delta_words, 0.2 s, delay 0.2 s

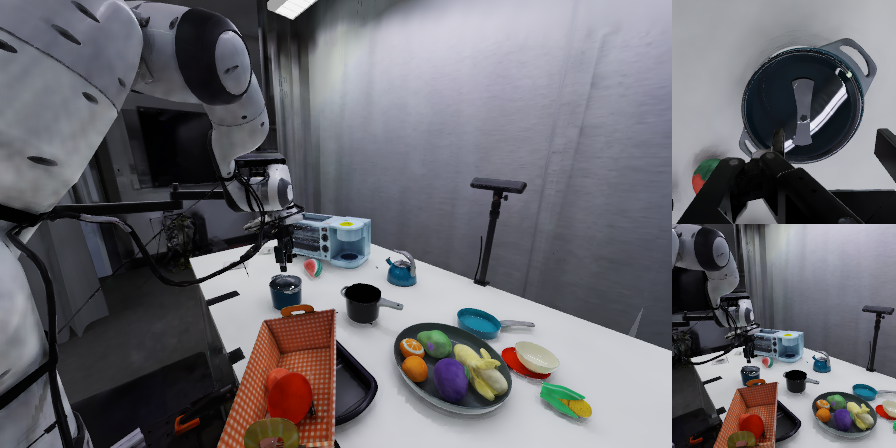R -183 356 785, 2 100 1, 8 -2 100, 69. Camera 497, -1 26 97, 100 3 0

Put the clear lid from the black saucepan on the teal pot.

R left 5 up 54 near 12 tipnear 1 tipleft 1 open 19
